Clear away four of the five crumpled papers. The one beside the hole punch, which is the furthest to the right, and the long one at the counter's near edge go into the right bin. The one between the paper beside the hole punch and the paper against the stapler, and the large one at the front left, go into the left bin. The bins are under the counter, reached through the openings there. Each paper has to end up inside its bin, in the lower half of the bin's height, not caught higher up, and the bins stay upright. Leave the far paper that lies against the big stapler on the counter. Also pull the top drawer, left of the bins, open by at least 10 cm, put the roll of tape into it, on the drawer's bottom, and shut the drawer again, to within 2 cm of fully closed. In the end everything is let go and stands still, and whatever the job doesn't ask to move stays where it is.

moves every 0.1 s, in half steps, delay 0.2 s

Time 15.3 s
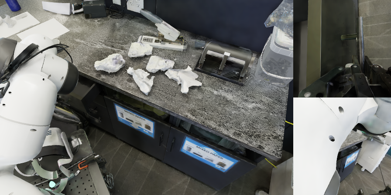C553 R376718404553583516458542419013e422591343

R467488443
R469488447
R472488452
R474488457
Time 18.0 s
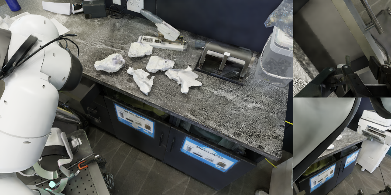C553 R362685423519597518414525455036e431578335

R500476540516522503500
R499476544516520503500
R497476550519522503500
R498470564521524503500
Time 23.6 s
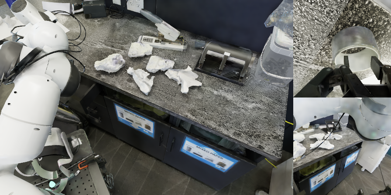C553 R365676477498589546400500496041e422596345

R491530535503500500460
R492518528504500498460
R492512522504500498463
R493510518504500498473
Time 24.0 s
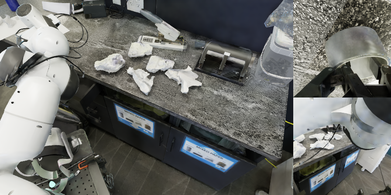C553 R365682481498589546400499496032e419602347

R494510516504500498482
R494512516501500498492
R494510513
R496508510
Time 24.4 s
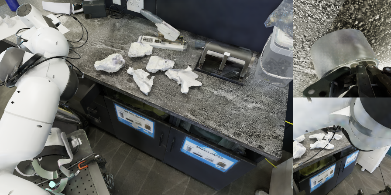C553 R364682482498589546400499496000e418604347

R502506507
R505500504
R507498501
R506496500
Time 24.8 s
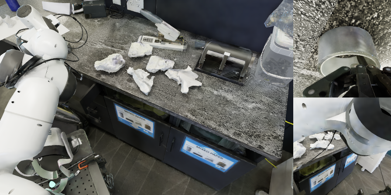C553 R363684483497588547400499496000e416606348

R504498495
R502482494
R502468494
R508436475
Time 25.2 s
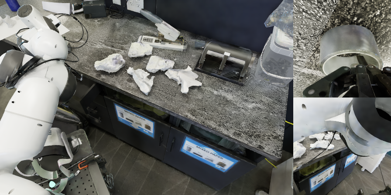C553 R363683484498588547400499496000e416606348

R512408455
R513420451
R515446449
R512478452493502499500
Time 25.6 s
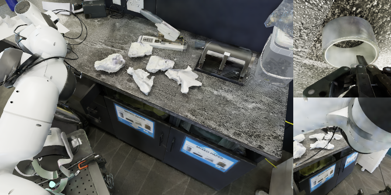C553 R364674484497587549400500495000e417603347

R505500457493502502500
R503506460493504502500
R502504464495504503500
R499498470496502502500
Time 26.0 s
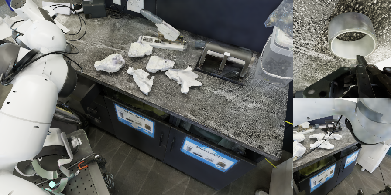C553 R365671482498587549400501495000e419597346

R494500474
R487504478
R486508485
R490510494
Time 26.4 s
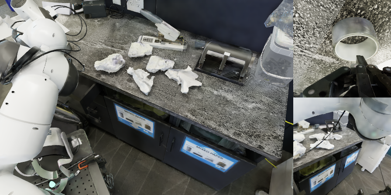C553 R367670479499588548400501496000e421595345

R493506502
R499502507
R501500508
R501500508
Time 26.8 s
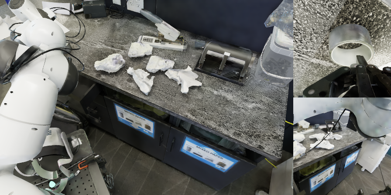C553 R365671477499588547400501496000e422594344

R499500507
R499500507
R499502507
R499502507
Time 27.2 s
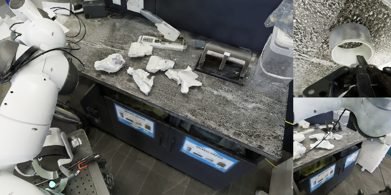C553 R365671478498588547400500496000e422594344

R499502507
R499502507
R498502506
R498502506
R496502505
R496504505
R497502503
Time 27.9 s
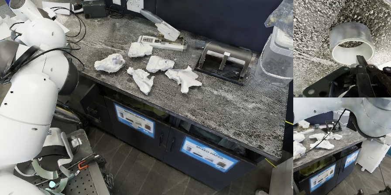C553 R366671478498588547400500496000e422594344

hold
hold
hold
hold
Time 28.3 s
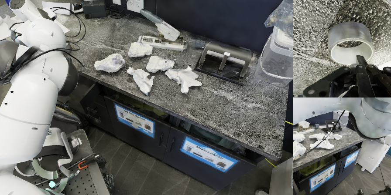C553 R365671479498588547400500496000e421594345

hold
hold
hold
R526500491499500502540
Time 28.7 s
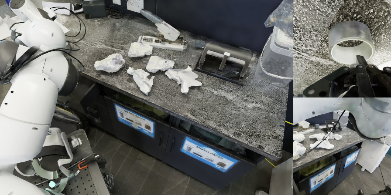C553 R365671479498588547400500495000e421595345

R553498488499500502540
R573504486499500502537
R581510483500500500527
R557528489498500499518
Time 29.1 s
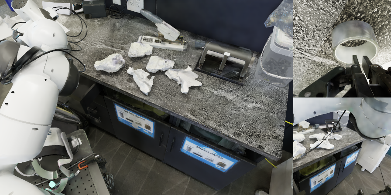C553 R368671479498588547400500496017e422595344

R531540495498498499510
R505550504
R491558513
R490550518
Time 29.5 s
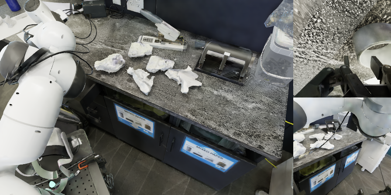C553 R378676480499588547400501496040e426596344

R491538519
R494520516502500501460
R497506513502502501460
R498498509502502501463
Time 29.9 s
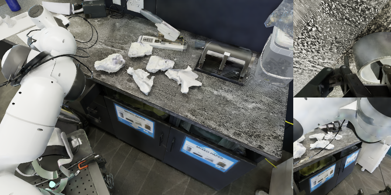C553 R377683481498588547400500495039e425600346

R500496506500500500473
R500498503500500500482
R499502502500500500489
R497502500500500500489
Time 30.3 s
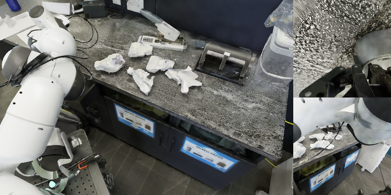C553 R377683483498588547400500495011e424601346

R499500502500500500489
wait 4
R501484498
R501468498
R507436480
R513408458
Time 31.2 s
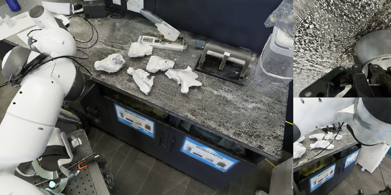C553 R377683483498588547400500495011e424601346

R512418455
R515442452
R515474455495500496490
R511494459493502496490
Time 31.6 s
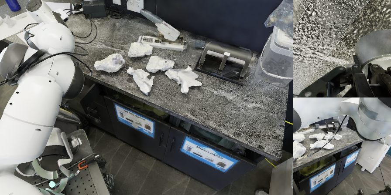C553 R377672483497587549400499495011e425597345

R507500464494502498490
R506496468494502498490
R504494471
R499496473
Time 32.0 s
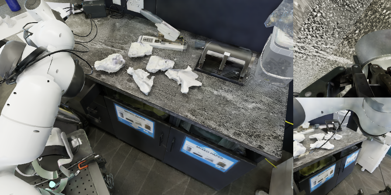C553 R379672481497587548400499495011e427593343

R494502479
R492506488
R494508495
R496506502
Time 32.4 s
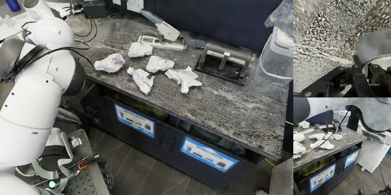C553 R379670478498588547400500496011e428591342

R500502506
R502500507
R502500507
R499500507
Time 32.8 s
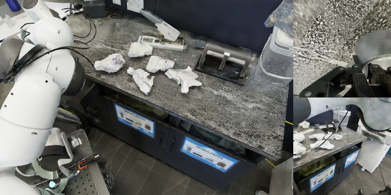C553 R378671477498589546400500496011e428590342

R499500507
R498500506
R498500506
R498500506
R498500506
R498500506
R498500506
R498502506
R496502505
R496504505
R497504503
R497504503
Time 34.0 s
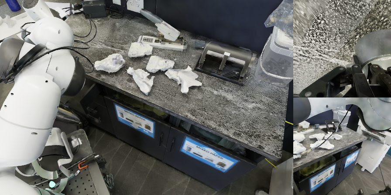C553 R379671478498588547400500496011e428590342

R500504503
hold
hold
hold
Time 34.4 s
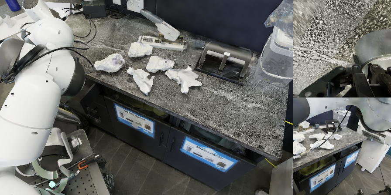C553 R378671478498588547400500496011e428591342

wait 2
R495500469497502500490
R491502440494506500490
R488504410492510501490
R493498410493512499490
R501494395491514498490
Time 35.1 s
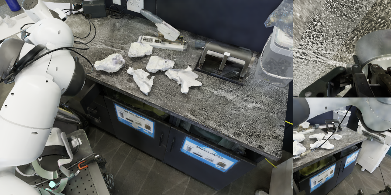C553 R377672476497589546400499497011e428590342

R506492383491516498490
R508494372491518498490
R510494387493516496490
R511500383491516495490
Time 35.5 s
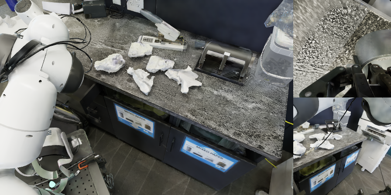C553 R373673465498590543400497502011e429583338

R511504377490518496490
R509508370489518498490
R510506390491516498490
R521524399493516496490
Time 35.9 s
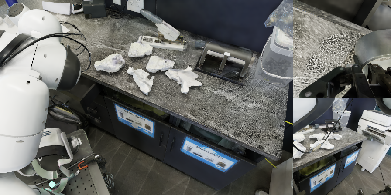C553 R372674453501592538400497508011e430576333

R527542407493516496490
R532558411491516498490
R538572425491516498490
R542578439494516498490
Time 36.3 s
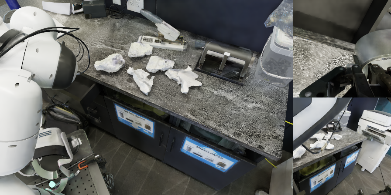C553 R373680443503594534401498514011e430572331

R542576452494514498490
R537582460497512497490
R529586467497512497490
R520586470496510499490
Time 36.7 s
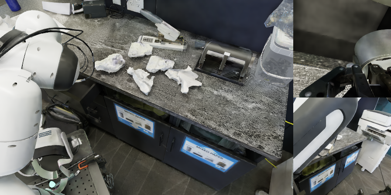C553 R380692437505596529402499521011e431573331

R518590476497508500490
R517588486500506500490
R515578495501506498490
R510568501
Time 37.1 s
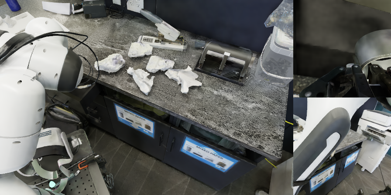C553 R384703434507596526403500525011e431577334

R505556507
R501546508
R501538508
R499532507
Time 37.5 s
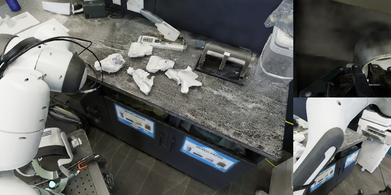C553 R387713434507596525403500526011e431582337

R499526504
R497522503
R496520499
R494522498
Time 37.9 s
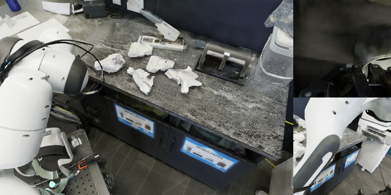C553 R388718435507596525403501526011e431586339

R493518496
R493516496
R493512496
R494508498503502500521
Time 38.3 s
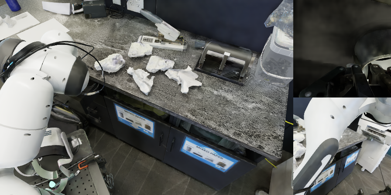C553 R388720435507596525403501526011e431587340

R494506498503502500521
R494506495503502500520
R494506495503502500511
R494506492
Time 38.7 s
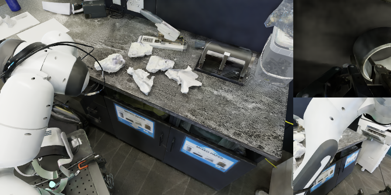C553 R388721436507596526403500526030e431588340

R494506492
R495504493
R498502493
R500498494
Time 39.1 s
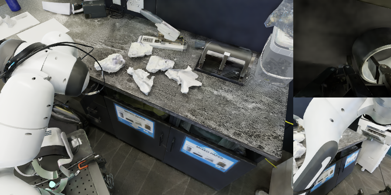C553 R387722435508596527404500527032e431589340

R501496496
R501496496
R501496496
R501496496
R501496496
R501496496
R501496496
R503496497
R501496498
R503496500
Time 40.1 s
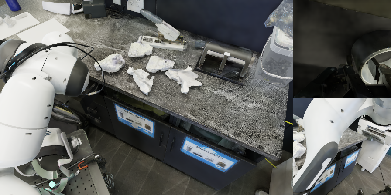C553 R387722435508596527404500527032e431589340

R503496500
R501496498
hold
hold
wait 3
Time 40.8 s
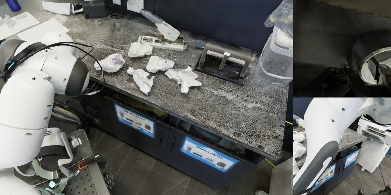C553 R387721435508596527404500527032e431587339

R496454489
R491408477497500500500
R476374469483502498493
R467358461466502494493
R449370443455498491486
R431388430450496491491
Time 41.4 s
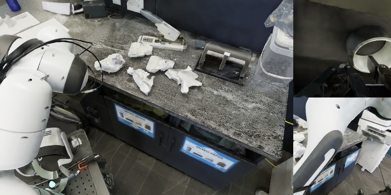C553 R384708433507597522404500529025e431581336

R432432420460494494488
R440468419471492496494
R449494419480492499500
R467504434484494500500
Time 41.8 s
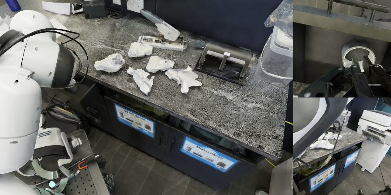C553 R375694423511599505405510528012e427573332

R471506430487494500494
R469504426490496499494
R460504415490496499500
R465500433493498499500
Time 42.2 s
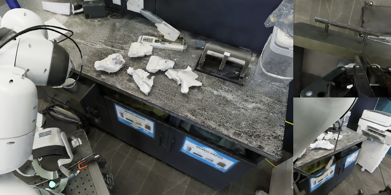C553 R369695413512599499404512524005e425571331

R467518443
R468540451500500500500
R468560451501500498490
R476550469
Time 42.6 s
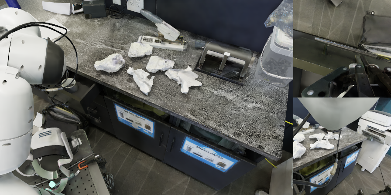C553 R364698401513599495403514521003e423569330

R485560490504500498498
R489572509508500499500
R490592518508500499500
R487584515507500501500
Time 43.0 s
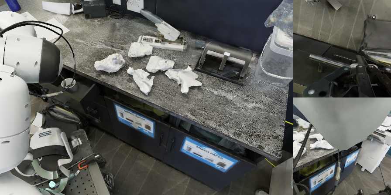C553 R363706395516599497404516521000e421570331

R496570539510500501500
R506554569516500500500
R518542595521500500500
R524532607524500500500
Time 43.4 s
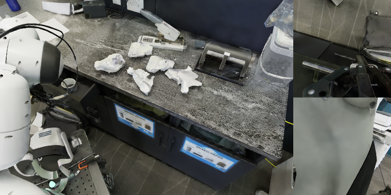C553 R364715396517599500404516521000e419573334

R525526612525500498500
R532518622527498497500
R526514607521498497500
R527512610523498498500
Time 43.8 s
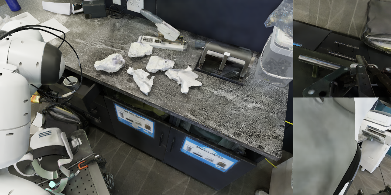C553 R369718406517598510404515523000e419576336

R530510613524498497500
R531510617525498498500
R525510606521498497500
R523510599520498499500
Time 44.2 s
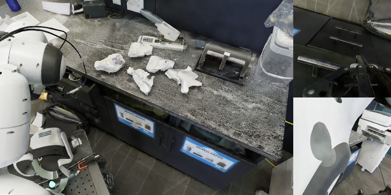C553 R375718418519596521404513524000e418578337

R518508592518498497500
R515508584517498499500
R511508579515498497500
R506508566513498498500
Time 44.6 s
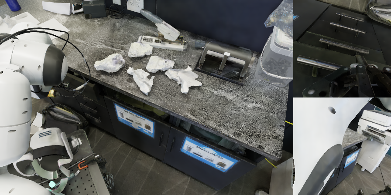C553 R379718426519594527404512524000e419580338

R505508562511498499500
R503508558511498499500
R503508558511498499500
R503508558511498499500
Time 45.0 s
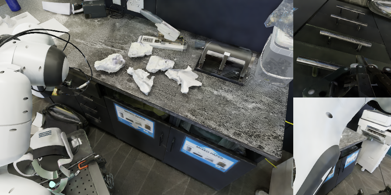C553 R381718430519593531404512524000e419581339

R503508558511498499500
R501508557510498501500
R500508552508498499500
R496508547508498499500
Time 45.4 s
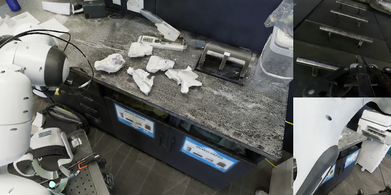C553 R382718432519593533404511524000e419582339

R495508543507498498500
R494508540506498500500
R493508539506498500500
R493508539
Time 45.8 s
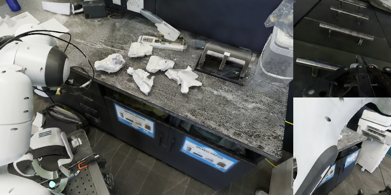C553 R383718434519592534404511524000e419582340

R494506537
R497504531
R500500524
R501498520
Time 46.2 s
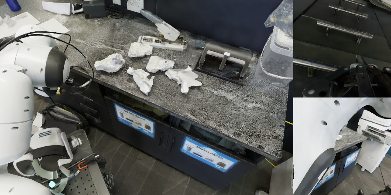C553 R382720436519592535403511524000e418584341

R502496513
R502496507
R502494507
R503494505
